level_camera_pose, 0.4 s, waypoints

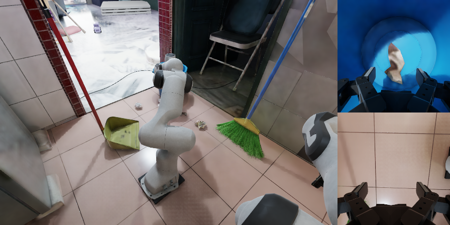R 567 595 317, 3 100 1, -76 3 -64, 85. L 7 820 1312, -2 98 18, 99 5 -16, 71. Camera 917, 0 65 76, 100 0 0
R642649329503600501424503436085 L502705578498598518599505484071

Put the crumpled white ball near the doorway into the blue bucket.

L503672576500596526599504486071
